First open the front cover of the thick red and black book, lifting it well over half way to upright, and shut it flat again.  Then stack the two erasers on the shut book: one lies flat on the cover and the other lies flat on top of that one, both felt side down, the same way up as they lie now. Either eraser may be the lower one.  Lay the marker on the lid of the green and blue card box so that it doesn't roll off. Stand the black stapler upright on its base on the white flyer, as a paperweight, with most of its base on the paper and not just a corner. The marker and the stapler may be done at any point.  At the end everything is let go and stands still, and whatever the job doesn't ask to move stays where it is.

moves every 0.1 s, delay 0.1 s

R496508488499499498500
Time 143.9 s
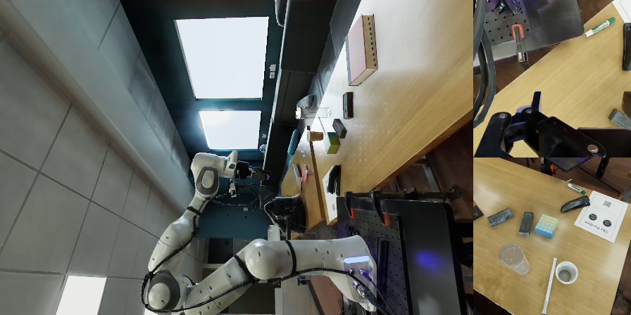C684 R747526234515597518595491471088e706431334

R492517476498499497500
R491520471498499496500
R487525465498499495500
R486528462498498494500
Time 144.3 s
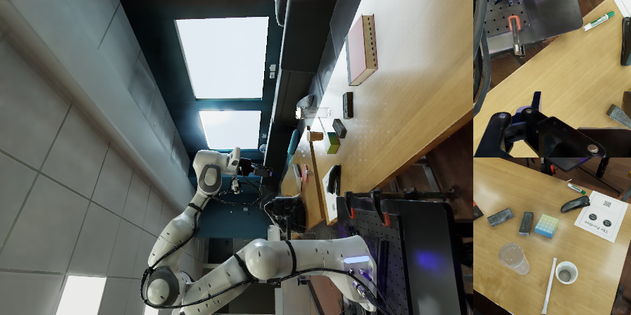C684 R745529229517597516595488472088e706430330

R486528458497498494500
R490522466498499495500
R491521464498499494500
R492520461498498494500
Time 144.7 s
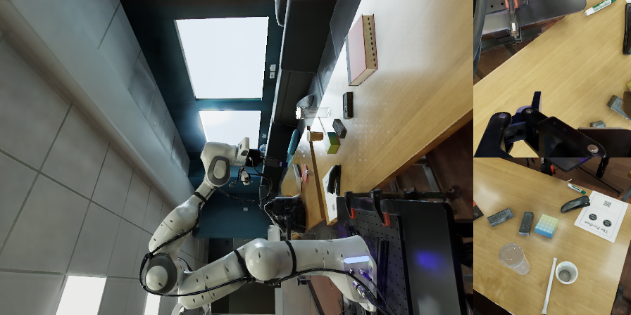C684 R741538219521597514595483474088e707427319

R491522456497498493500
R492518462498499494500
R492520461498499494500
R491521458497498494500
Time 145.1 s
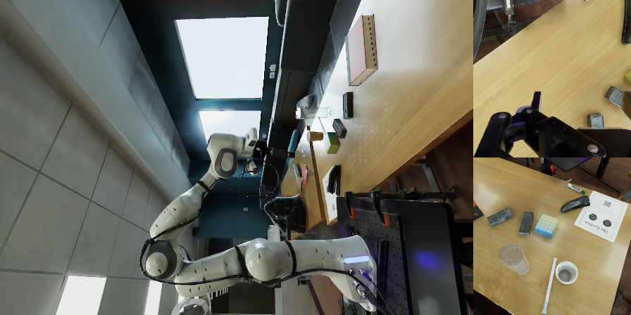C684 R739544210525596513595478476088e707426308

R490523454497498493500
R491520461498499494500
R490522460498499494500
R490523458497499494500
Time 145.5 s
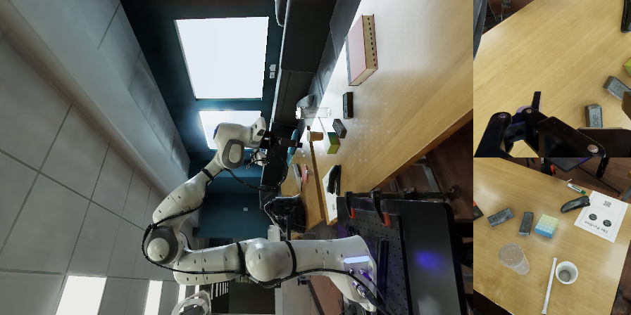C684 R736550202529595511594474478088e707426297

R489525454496498494500
R491520461497498495500
R490522460497498494500
R490523457497499494500
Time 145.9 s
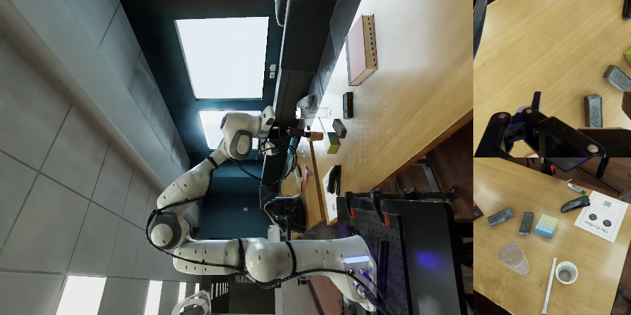C684 R733557191534593509593468480088e707429284

R488525453496499494500
R489521460497499495500
R489523459497499495500
R489524457496499494500
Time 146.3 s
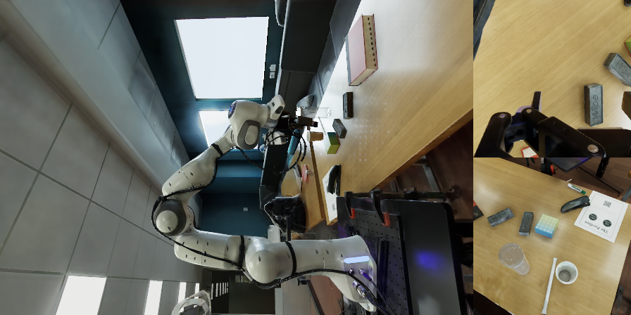C684 R731563183538592508591464482088e706432274

R488526453495498494500
R489522460496499495500
R489524459496499495500
R489524457496499494500
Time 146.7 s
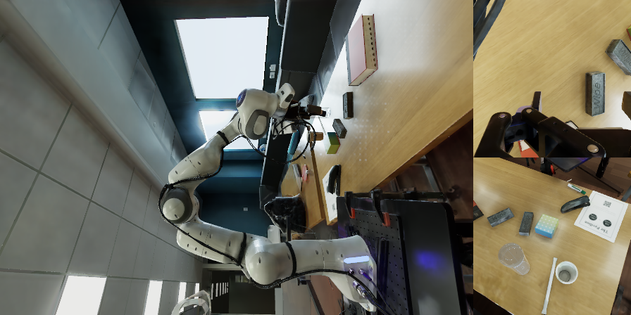C684 R728569173543590506590459484088e705437263

R488526453496498494500
R491522460497499495500
R491523459497498494500
R493523458497498493500
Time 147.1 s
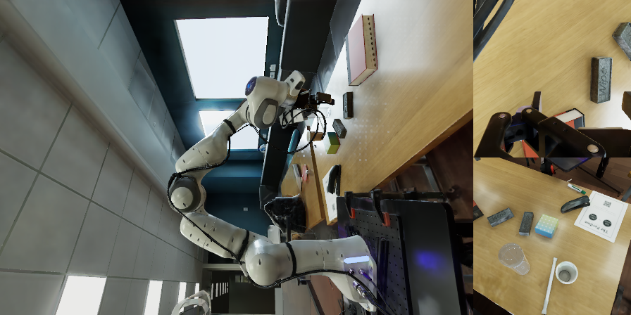C684 R724577162546589504588455486088e702445252

R492524455497498492500
R494519463498498492500
R493521462498498492500
R493522460497498491500
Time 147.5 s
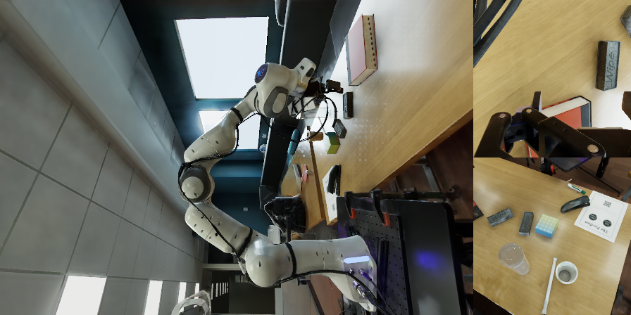C684 R721584152549587502586451488088e700453244

R493523456497498491500
R495519462497498492500
R494521461497498492500
R493522459497497492500
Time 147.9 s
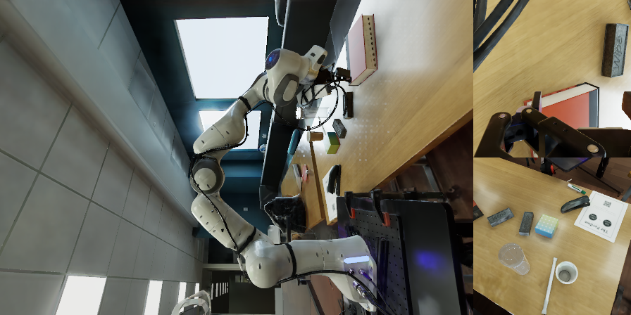C684 R719590143553585500584447490088e697462237

R492523456497497491500
R493520462497498492500
R493519465497498493500
R495516469498498493500
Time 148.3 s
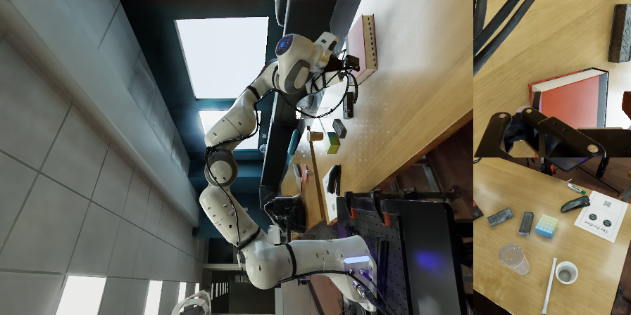C684 R716597133558582499582442493088e693475231

R496513471498498494500
R496510474498498494500
R496509478498498495500
R497507482498498496500
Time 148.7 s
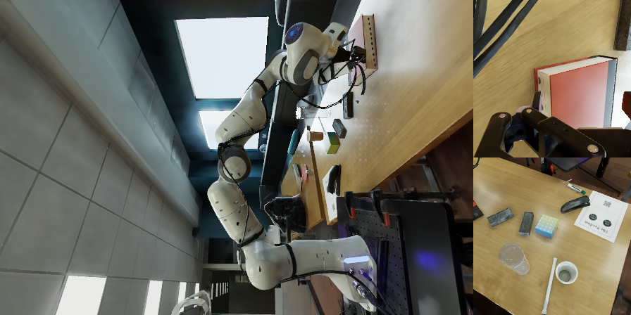C684 R714602126561579498579439495088e691485228

R497506485499498496500
R498505487499498497500
R497504488499498497500
R497505489499498497500
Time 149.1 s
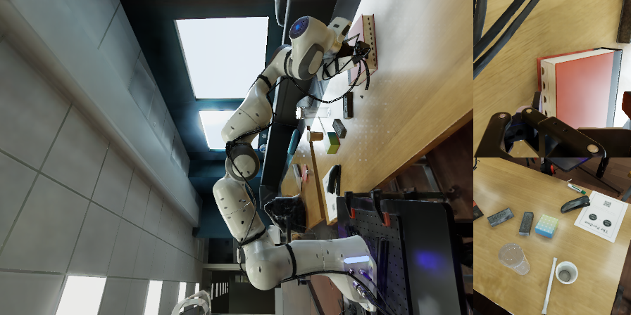C684 R714604122562578497578438496088e690491226

R497503491500498497500
R497502494
R498501496
R498500498
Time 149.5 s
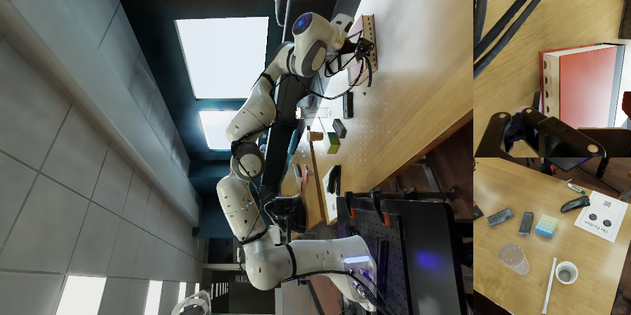C684 R714605120563577497577436497088e690495226

R499499499
hold
hold
hold
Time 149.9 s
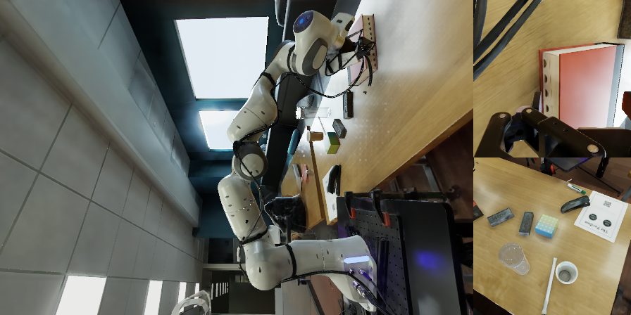C684 R713605120564577498576436498088e689497225

hold
hold
hold
hold
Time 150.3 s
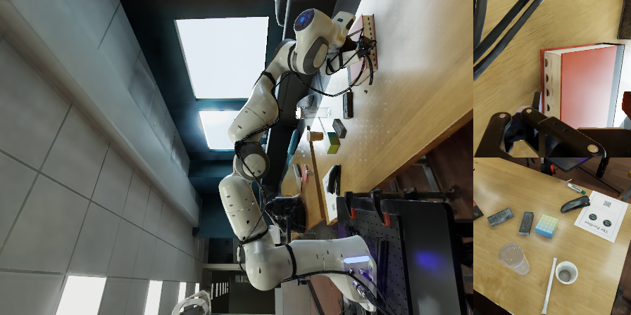C684 R713605120565576498576435498088e689498225

hold
hold
hold
R511508498
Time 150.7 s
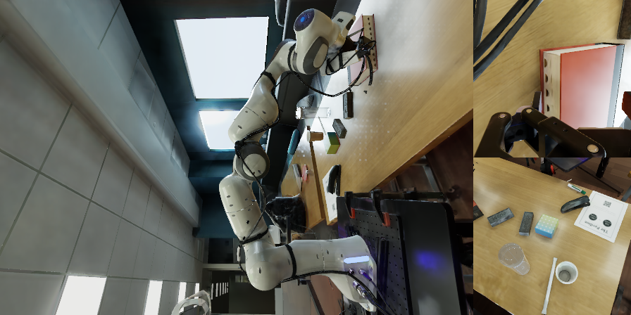C684 R713605120565576498576435497088e689498225

R521517497500501501500
R527522496
R527524495
R522520493498502502500
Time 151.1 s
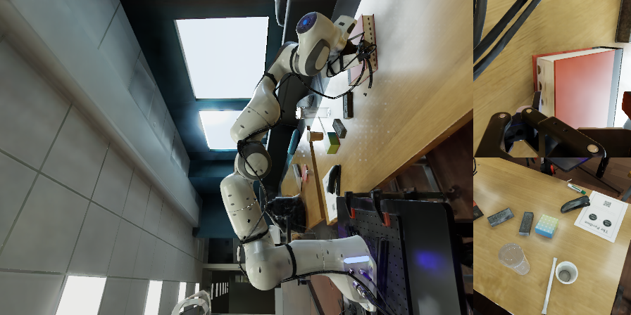C684 R719608121566575500575434497088e690499225

R517515492498502502500
R509507491498502502500
R505501491498502501500
R504495492497502501500
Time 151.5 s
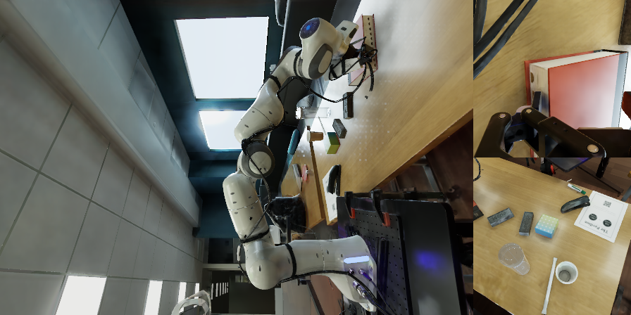C684 R723611121565576500576435497088e693501224

R504490493498502501500
R505481493498502501500
R505472493498502501500
R509460494
R512451497
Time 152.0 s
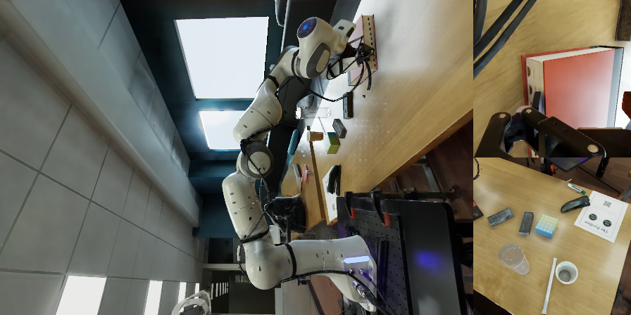C684 R723609119565576499576435496088e693501224

R521446501
R528445506
R537448509
R542452512
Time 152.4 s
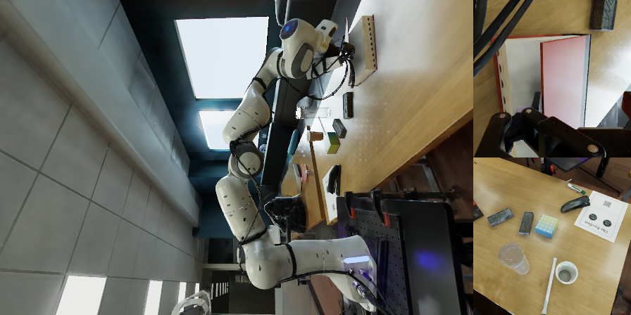C684 R728594115565576497576435497088e695492225

R545458512
R545462512
R535473511
R524482510
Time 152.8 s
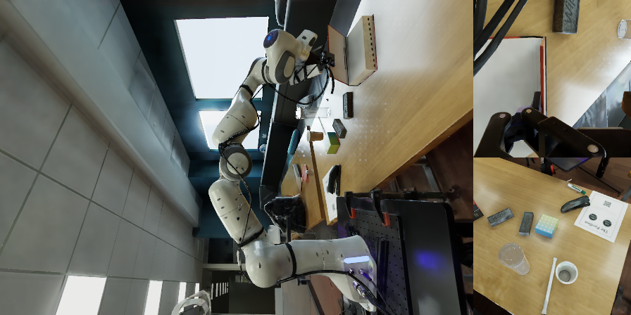C684 R742581116565576499576435498088e699484227

R514490509
R508494507
R507496506
R507495505498502501500
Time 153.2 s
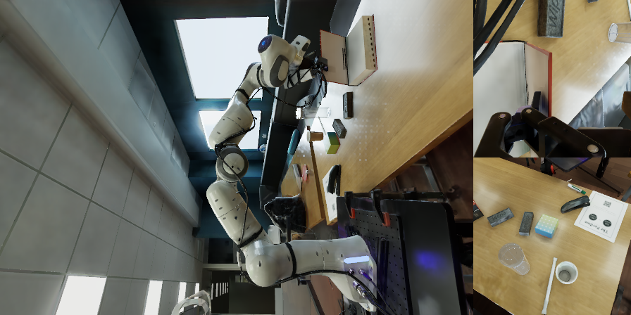C684 R747578117565576500576435497088e702481228

R509494505498502502500
R508494505498502502500
R506495505499502502500
R503496505499502502500
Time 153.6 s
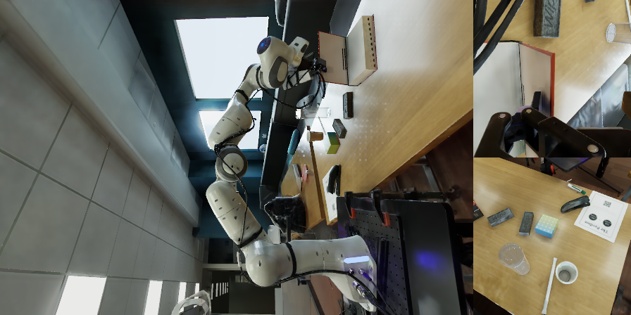C684 R749577117565576500576435498088e702480228

R501497505499503501500
R499498505499503501500
R499498505499502501500
R500499506
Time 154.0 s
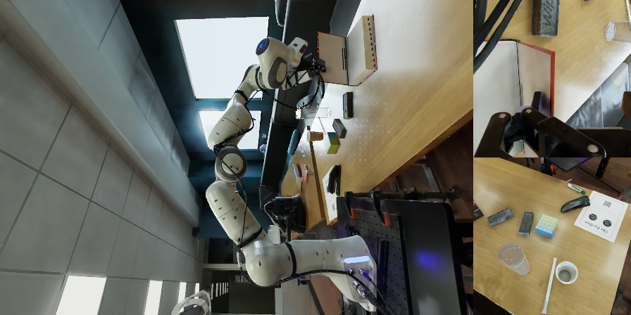C684 R750576116565576499576435498088e703479228

R501502508
R502506508
R501507507
R500506504
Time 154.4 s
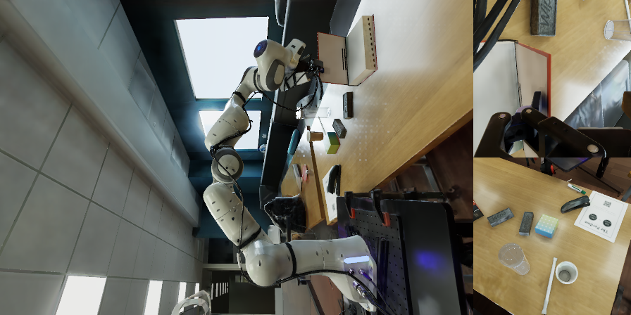C684 R750575117565576498576435496088e703477229

R500504501
hold
R499500498
R499500498
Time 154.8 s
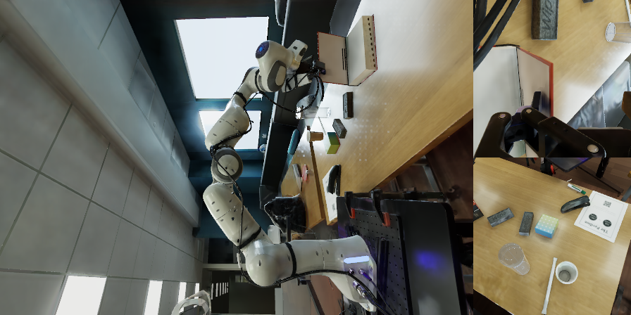C684 R750576118565576498576435496088e703477229

R500499498
R500499498
R500499498
R501499498
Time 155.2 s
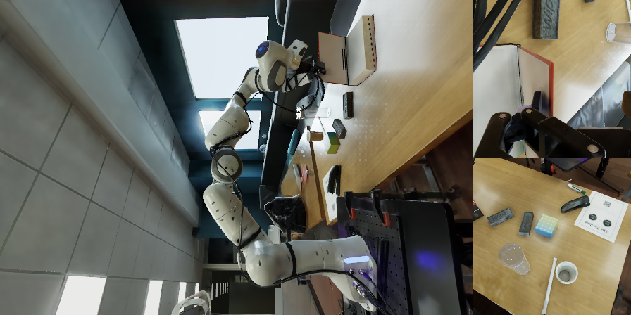C684 R750576118564576498576435497088e703476229

R501500498
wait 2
R491504499
R481509500
R470518501
R463525502
R466525503
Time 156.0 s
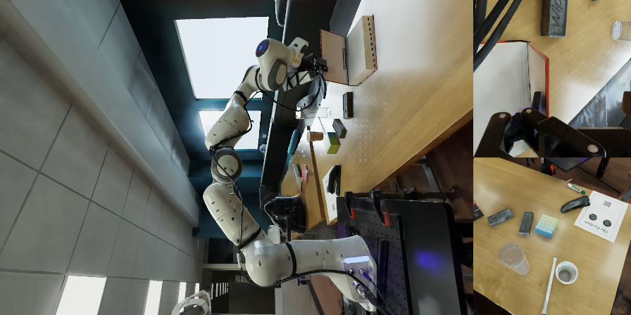C684 R744578118563578497578437497088e702477229

R467530504
R469531503
R473529502
R476534501
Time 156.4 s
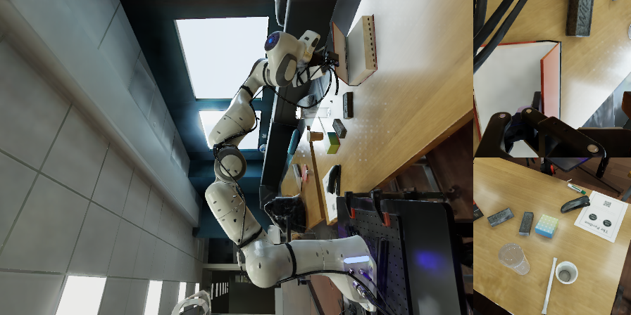C684 R734585118563578497578437497088e698480228

R477538501
R484532501
R487533500
R490533500
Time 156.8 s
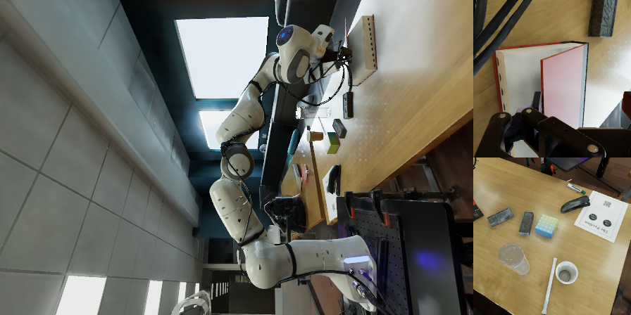C684 R727594119563578496578437497088e695486227

R493532499
R495532499
R497528499
R498524499
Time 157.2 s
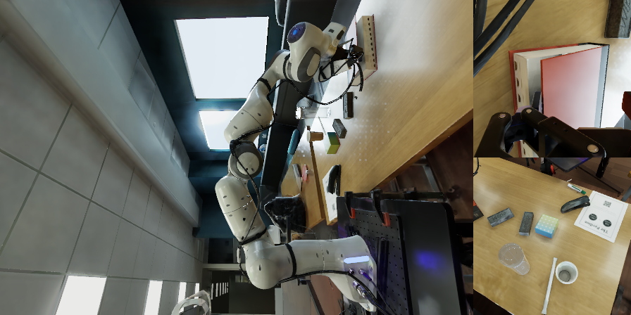C684 R725603119563577497577437497088e694493225

R497518499
R495514500
R490510502
R485505503
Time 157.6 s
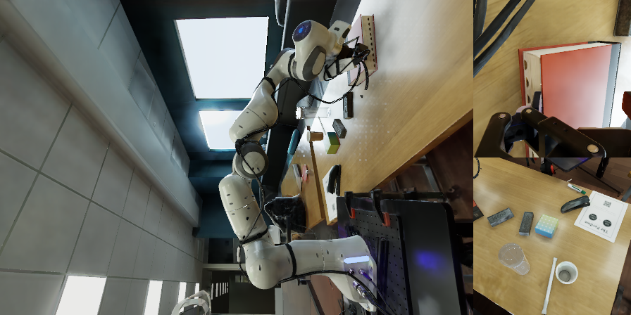C684 R723608118563577496577437497088e693497225

R485502503
R481490504
R479480505
R483482506
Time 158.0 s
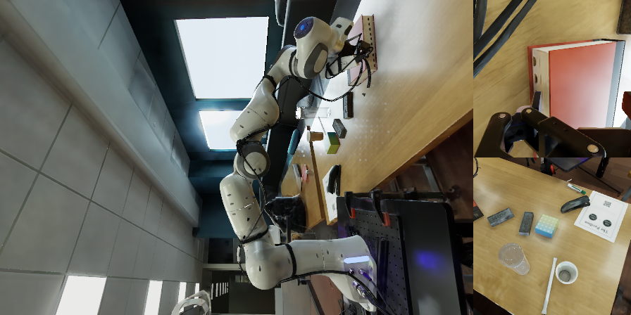C684 R720607118564577496577436497088e692498225

R488487507
R494493509
R497499510502498500500
R498501510502498500500
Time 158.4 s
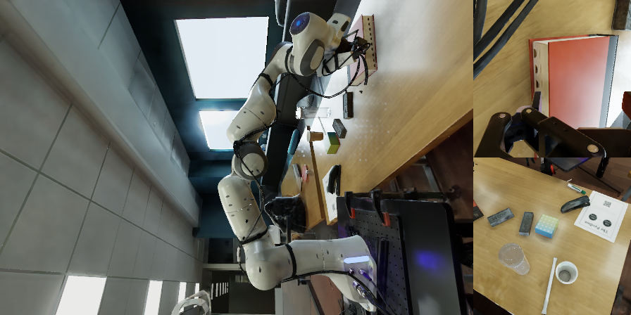C684 R717603117564576495576435497088e690496225

R498501510503498500500
R498501510502498500500
R498500507
R499499505
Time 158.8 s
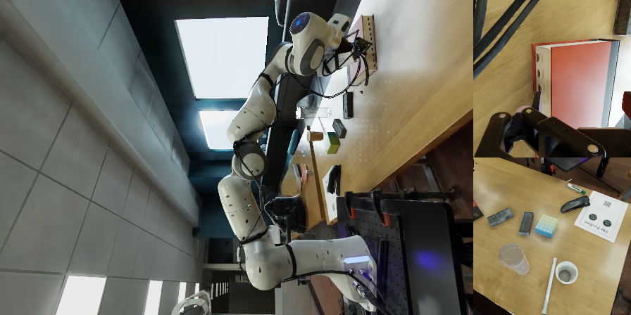C684 R716603118564577497577436498088e690496225

R501497503
R502497501
R502497500
hold
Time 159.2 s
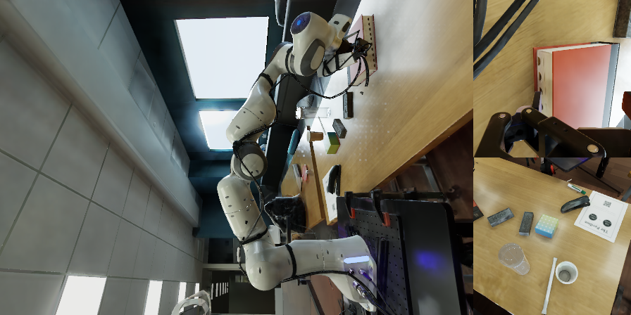C684 R716603119564577498576436497088e689496226

hold
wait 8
R499489499500501504500
R499476499500502507500
R513474505499504514500
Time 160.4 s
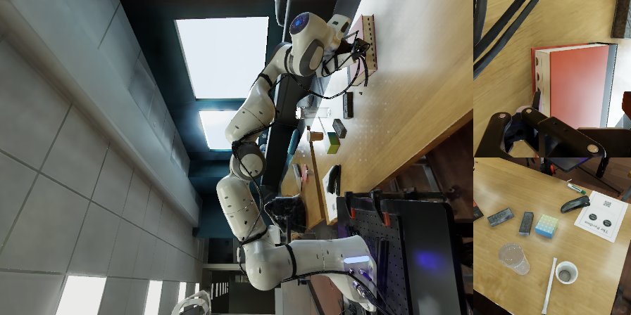C684 R716602119564577498577436498088e690493226

R526476512499505520500
R526485515500504518500
R531493522500504516500
R529500524500505514500
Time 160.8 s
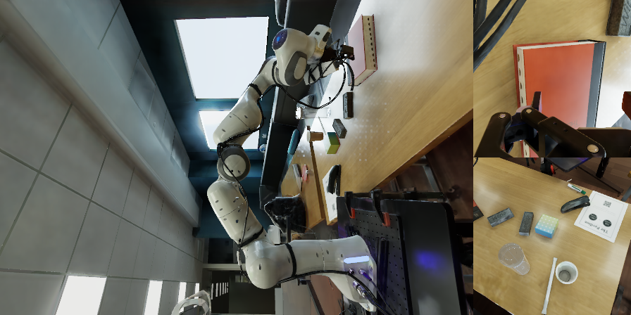C684 R724595120554584494584446498088e696482228

R529505526500505514500
R520504522500504512500
R523503521500504512500
R525503520500505513500
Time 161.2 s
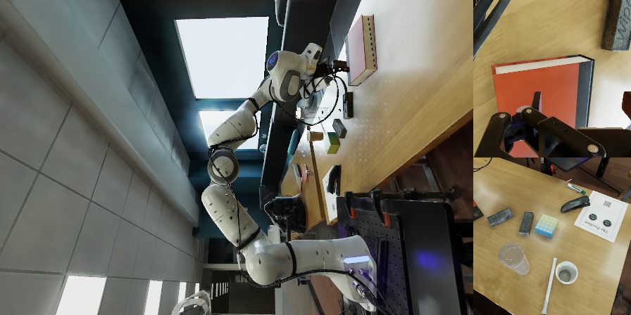C684 R734597126544589493589455497088e705473230

R530503520499506514500
R524502515499505512500
R526502515498505512500
R527502516498505513500
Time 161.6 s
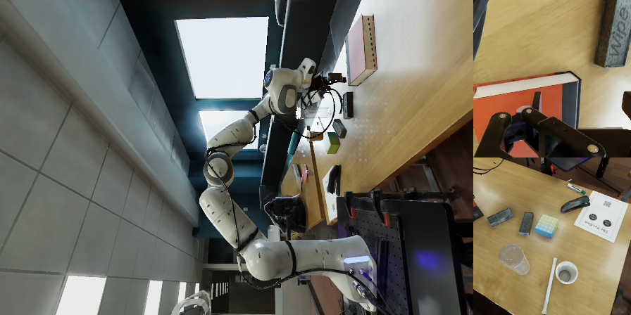C684 R744598132535593492593465495088e714469233

R530503517498505515500
R524502513498505512500
R527501512498505512500
R527501513497505513500
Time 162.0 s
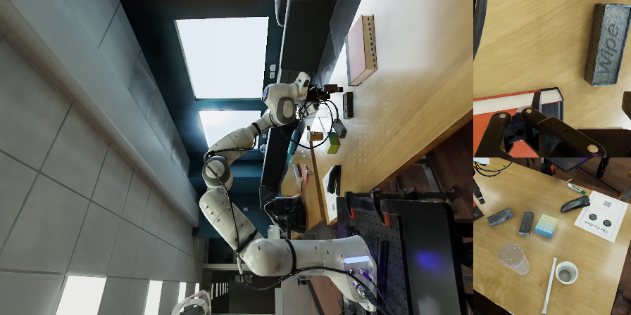C684 R753600137525596491597475493088e723467236

R529502513497505514500
R525501510497505511500
R524500508497504510500
R519500505497504509500
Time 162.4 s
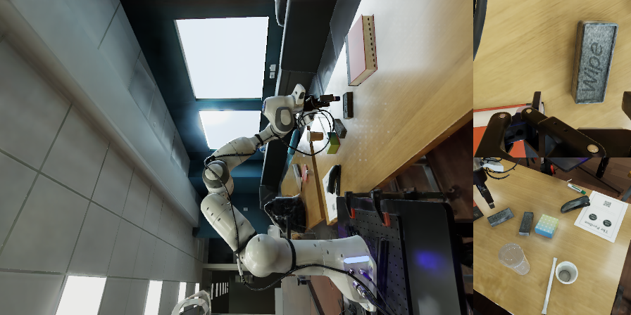C684 R764602144512599489599487491088e735466240

R515500502497504509500
R513501500497504508500
R512502499497503506500
R510503498497503505500
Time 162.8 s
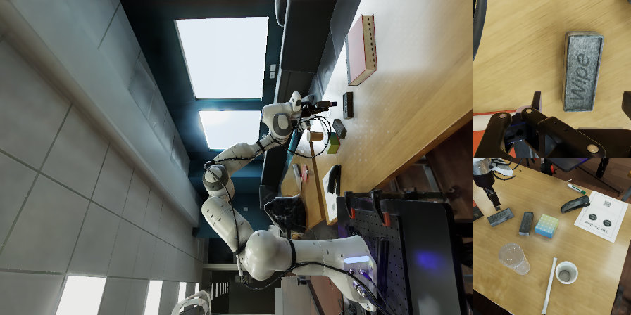C684 R769602147506599488599493489088e742466244

R508504497498503505500
R507504496498503505500
R508504496498502505500
R509504496498502505500
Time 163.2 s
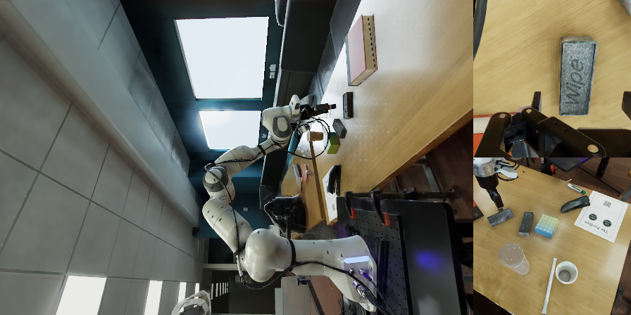C684 R772602148502599487599497488088e745467246

R508503495498502504500
R506502494498502503500
R504502493498501503500
R502502492498501502500
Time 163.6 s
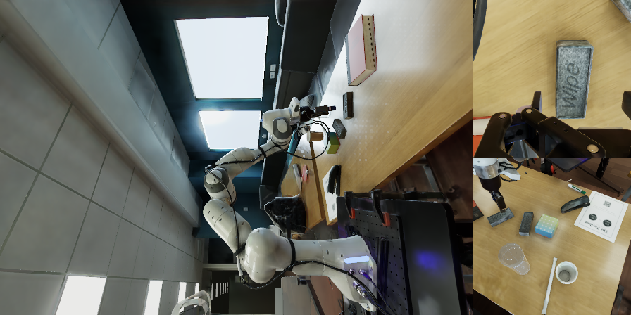C684 R774602149500599487599499488088e747467247

R501502492
R502502492
R503502492
R504501492
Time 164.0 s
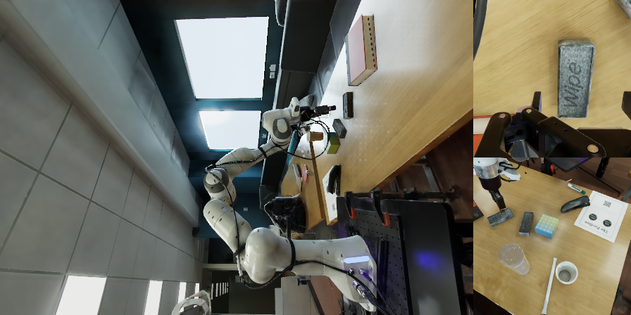C684 R773602149499599486599500487088e748467247

R504501493
R502501495
R500501497
hold
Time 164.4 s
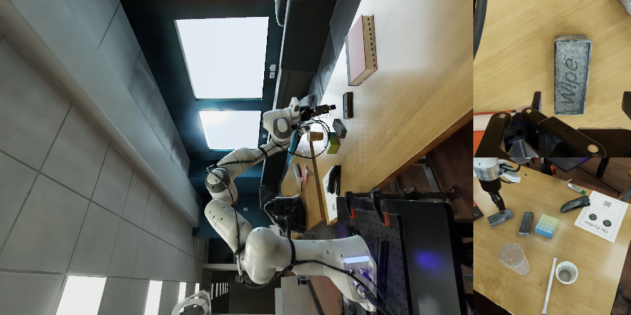C684 R774603147498599485599500487088e749469247

hold
hold
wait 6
R498512496501500500494
R497523491501501500494
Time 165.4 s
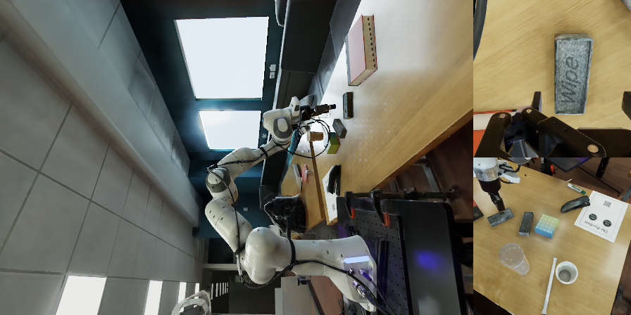C684 R774603147498599485599500487088e749470247

R497524490501500500495
R499529489
R502528489
R504526490
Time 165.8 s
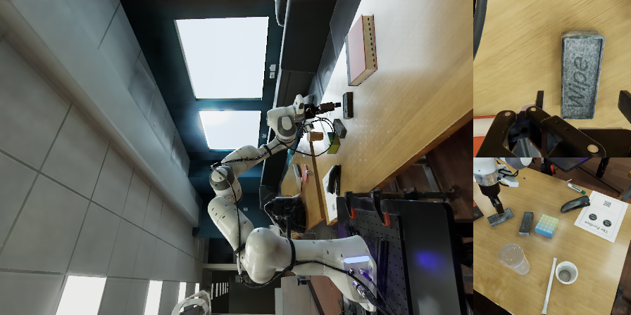C684 R772609145496599485599502486082e749474244

R505520491
R505517492
R505515493
R505514494
